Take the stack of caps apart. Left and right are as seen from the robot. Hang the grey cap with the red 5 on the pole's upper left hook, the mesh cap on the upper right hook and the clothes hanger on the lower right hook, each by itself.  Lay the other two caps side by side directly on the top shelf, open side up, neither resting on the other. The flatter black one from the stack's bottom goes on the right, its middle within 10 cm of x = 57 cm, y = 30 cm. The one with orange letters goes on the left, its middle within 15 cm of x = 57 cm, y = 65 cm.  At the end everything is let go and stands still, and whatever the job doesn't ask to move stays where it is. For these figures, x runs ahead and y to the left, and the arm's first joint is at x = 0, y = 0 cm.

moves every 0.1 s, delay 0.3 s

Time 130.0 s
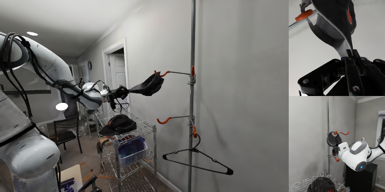C509 R479523458592482535498587549007e389480334

R520521498506495483494
R519519499506495483494
R513511500506496488494
R511508501506496490494
R509505502506496492494
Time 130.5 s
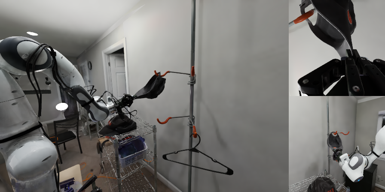C509 R487534456584462539515585550007e397480346

R509505502505496492494
R509504502505496492494
R508503502505497493494
R507502502505497494494
R506501503505497495494
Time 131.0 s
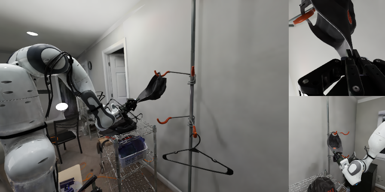C509 R492539455578453540523582552007e405481355

R505501503505496495494
R505501503505496495494
R503499503505497496494
R501498504505497498494
R499496504504497499494
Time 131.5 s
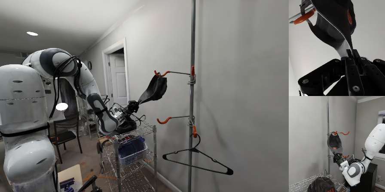C509 R495542455575448541527580553007e409483360

R498495504504497499494
R498495504504497499494
R498495504504497499494
R498495503503498499494
R499496503
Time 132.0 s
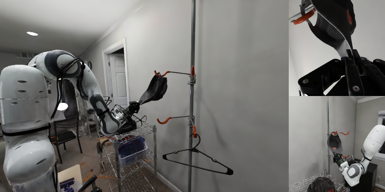C509 R495542455574446541528580554007e411484362

R499496502
R499496502
R499496501
R499496500
R499497500
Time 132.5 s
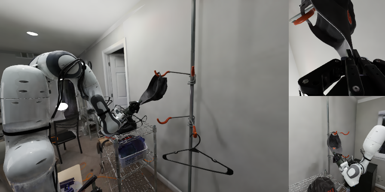C509 R495542456573445541527578556007e412484362

R499497499
R499498499
R499498499
R499498498
R500498498500501500538
R500499498500501500538
R500499498500501500535
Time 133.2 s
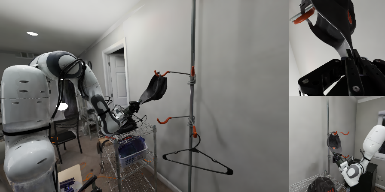C509 R495541456573445541527578557007e412484363

R500500498500501500526
R500500499500501500516
R500501499500500500507
hold
hold
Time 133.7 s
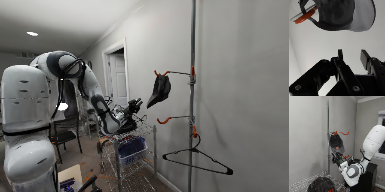C509 R495541456572444541528577557045e412484363

hold
hold
hold
hold
hold
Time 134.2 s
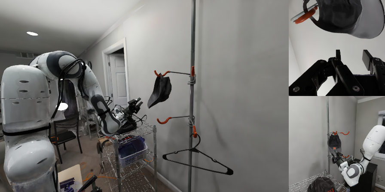C509 R495541456572444541528577557044e412484363

R493511495
R487518492
R483523490
R486520493
R488518494
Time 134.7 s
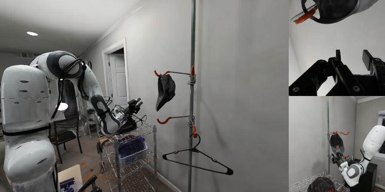C509 R494542455572444541528578556044e412485363

R490515495
R491514495
R491513495502500502500
R492512496502500502500
R492510496502500502500
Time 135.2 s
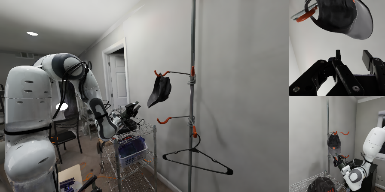C509 R489548453572444542529578555044e413486365

R493510496503499502500
R493510496503499502500
R495509496503499502500
R496507498503500502500
R498504499503500502500
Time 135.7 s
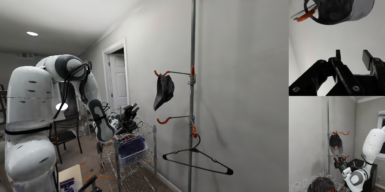C509 R487551451572444542529579554044e413486367

R498503499503500502500
R499502500503499502500
R499502500503499502500
R499502500
hold
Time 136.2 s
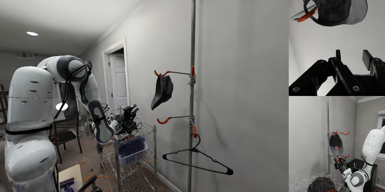C509 R486552451572445541529579555044e414487368

hold
hold
hold
hold
hold
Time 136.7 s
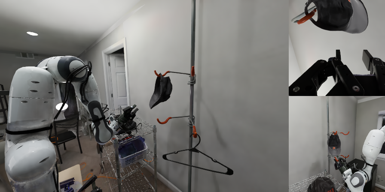C509 R486553451573445541527578557044e414487368

R487498498498502500500
R472498495496503500500
R458496492494504500500
R462494492494503499500
R459492490493503498500
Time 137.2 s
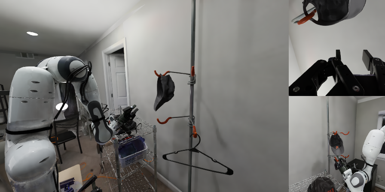C509 R484554450574445540527578557044e412487368

R459491488492503498500
R454492486491504498500
R463492489492503498500
R461493492493504498500
R461494495493504498500
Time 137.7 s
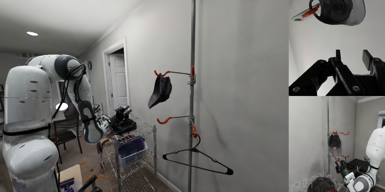C509 R470554449576448540528581551044e406485367

R455496498493505499500
R464496499494504499500
R463497501494504499500
R464499504494505499500
R459502507494506500500
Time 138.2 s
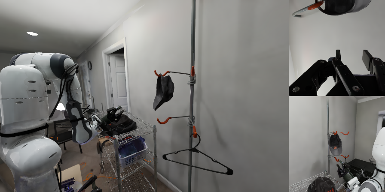C509 R454555448578451539530584545044e399484364

R468501507495505500500
R467506510494505501500
R467511512494506502500
R462514514494507502500
R470512512495506501500
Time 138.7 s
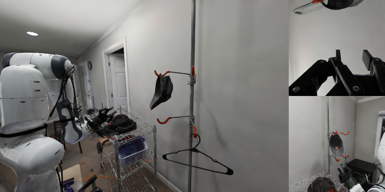C509 R441556448580454538530586540044e395484366

R469515514494506502500
R469519514494507503500
R465521516494508504500
R472516514495506503500
R471520515494507503500
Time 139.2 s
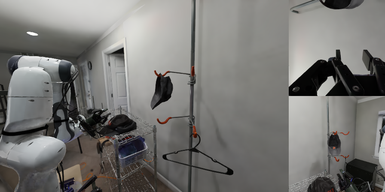C509 R428560451584459536529589535044e394487373

R472523515493508503500
R468527516493509503500
R474521513494507502500
R474525514494507502500
R475528515494508503500
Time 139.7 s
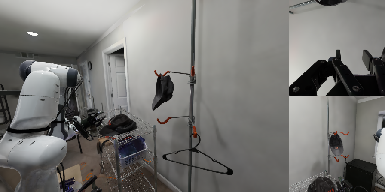C509 R417568455588465533526592528044e392493383

R472532516493509503500
R478524514494507502500
R478527514494508501500
R479530514494508501500
R477535515494509501500
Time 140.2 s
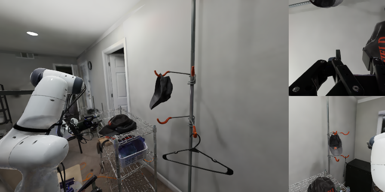C509 R406578459591471529524595521044e390502394

R483527513495507500500
R483530513495507499500
R484533513495507499500
R483535514495508499500
R486529512496507499500
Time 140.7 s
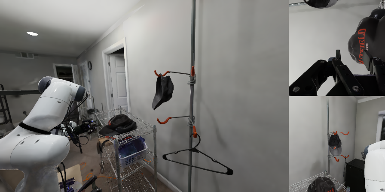C509 R399589462593474525522596515044e386513403

R488526511496506498500
R490522509497506498500
R492519508497505498500
R493516507497505498500
R494512507498504498500
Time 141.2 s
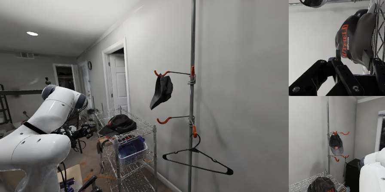C509 R393601464595476522523597509044e381525409

R496509507498504498500
R496506507498503498500
R497505507498503498500
R497504506498503498500
R497504506498503498500
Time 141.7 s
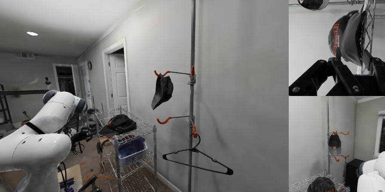C509 R391608465595475519524597507044e378532412

R498502506498502498500
R499500506
R500497506
R500495506
R500494506
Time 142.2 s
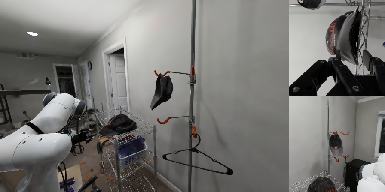C509 R390611465595475518524597505044e377535412

R500495505
R500496504
R500498502
hold
hold
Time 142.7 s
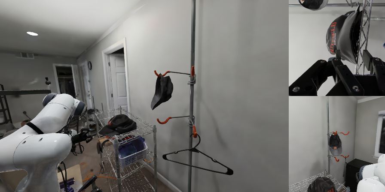C509 R390610466595474517526597504044e376536412

hold
hold
hold
hold
hold
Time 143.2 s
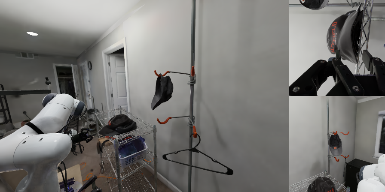C509 R390610466595474517526597504044e376536412

hold
hold
hold
hold
hold
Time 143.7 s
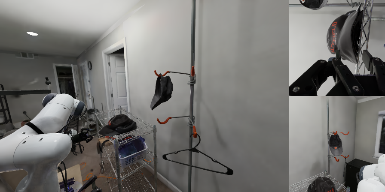C509 R390610466595474517526597504044e376536412

hold
hold
hold
hold
hold
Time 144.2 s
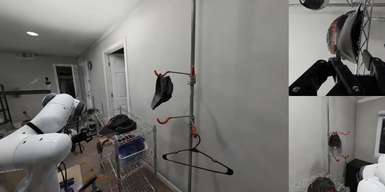C509 R390610466595474517526597504044e376536412

hold
hold
hold
hold
hold
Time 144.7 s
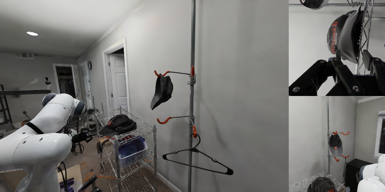C509 R390610466595474517526596504044e376535412

hold
hold
hold
hold
hold
hold
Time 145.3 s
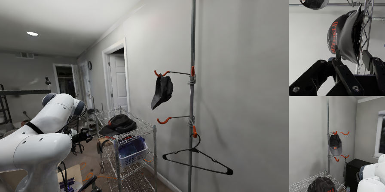C509 R390610466595474517526596504044e376535412

hold
R505498497
R510494493500498500500
R518492495
R522491497
R520493500
R519493501
R516494502
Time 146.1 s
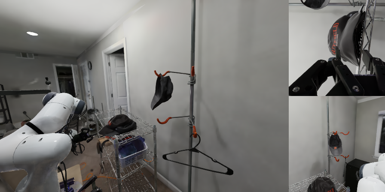C509 R393608465594473518527596503044e378533412

R513495502
R510496501
R509496501
R508496501
R509496502
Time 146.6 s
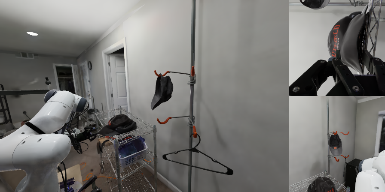C509 R399606466594473518527596503044e381529411

R508496502
R506498501
R503499501
hold
hold
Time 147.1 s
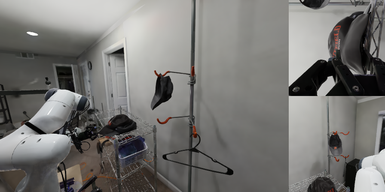C509 R402605467594473519527596504044e383527411

hold
R500498500501500501480
R500497500501500501480
R500496499501500501464
R501495499501500501474
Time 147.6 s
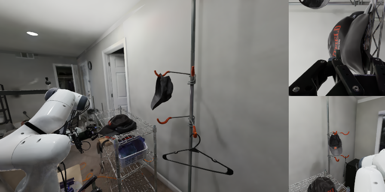C509 R402605467594473519527596504043e383527410

R501496499501500501479
R501497499501501501485
R500500499500501501486
R500502499500501501486
R500503498
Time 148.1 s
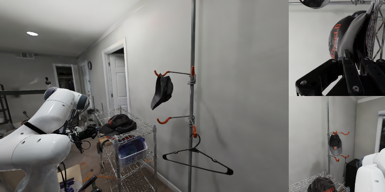C509 R402603467594473519526596505015e383525410

R500503498
R500503498
R500503498
R500503498
R500503498
R500503498
R500503498
R500503498
R500503498
R500503499
R500503499
R500503499
R492503495
R484503492
R478502490
R474501490
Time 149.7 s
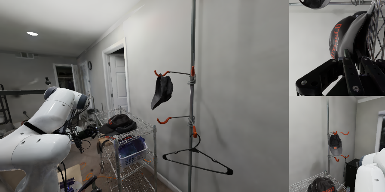C509 R402602466595474519526596504014e383525410

R472500491
R475500493
R476500494
R478500495
R478500495
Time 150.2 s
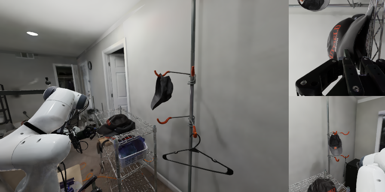C509 R399603464595476518524597504015e382525409

R477500494
R477500494
R478500495
R480500496
R483500497
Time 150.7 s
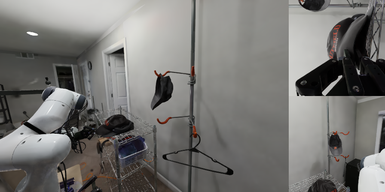C509 R396603462595476518524597504015e381525409

R485500498
R486500498
R486499498
R486499498
R486499498
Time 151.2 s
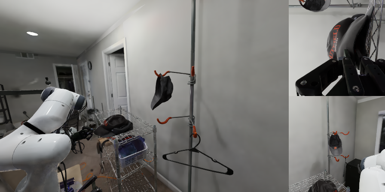C509 R394603462595476518524597504015e380524409

R486499498
R486478498
R486457498
R486437500
R489420502
R491412508500499497490
R495430506499499496488
R495432509499498496490
R493434514498498496491
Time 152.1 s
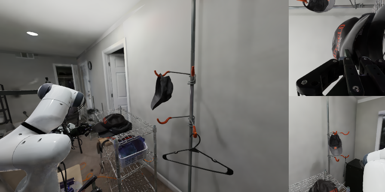C509 R391589463596477517522597506011e380518404

R492428521498498496491
R491421528499498495491
R490416532499498495491
R493435525500498496491
R495455516500499496491
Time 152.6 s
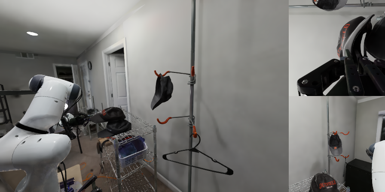C509 R388569467596478517522597505010e380507397

R497472509500499495491
R498481507499499494491
R498483506499498494491
R498483506499498494491
R498485504500499495491
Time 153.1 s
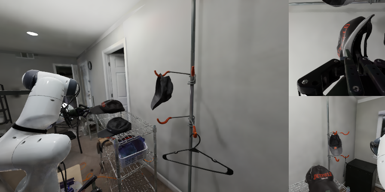C509 R387557472596479517521598505010e381502392

R499488501500500496491
R499490499
R498492497
R497495497
R498497497
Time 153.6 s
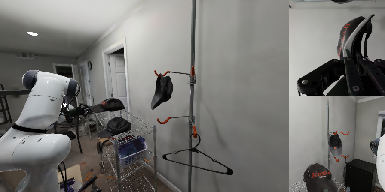C509 R387554474595475519524597504010e381502392

R499500498
hold
R502502499
R502502499
R501502499
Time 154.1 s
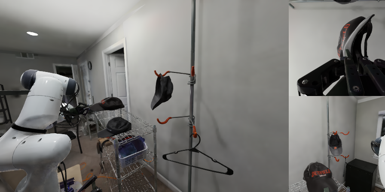C509 R386553474595473519526596504010e380501391

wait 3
R500501500478506496491
R500501500458512493491
R500501500460511493491
R500501500451514491491
R500501500444516490491
R500501500453513492491
R500501500448514491491
R499501500443516490491
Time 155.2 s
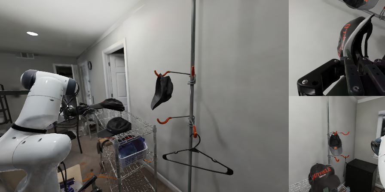C509 R386553474594473519533581452010e380502391

R500501500454513492491
R500501500448515492491
R500501500443516491491
R500501500453513493491
R500501500448515492491
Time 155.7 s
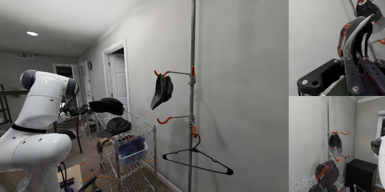C509 R386553474594472519527531409010e380502391

R500501500443516491491
R500501500453513493491
R500501500448515492491
R500501500443516492491
R500502500453513494491
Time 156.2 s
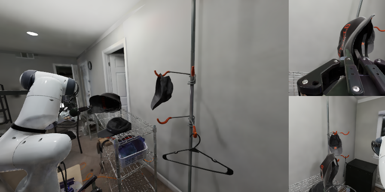C509 R386553473594472518507464407010e379502391

R502509514465505497491
R503517528473497501491
R504518530480494502491
R504519537481490501491
R504520541480488501491
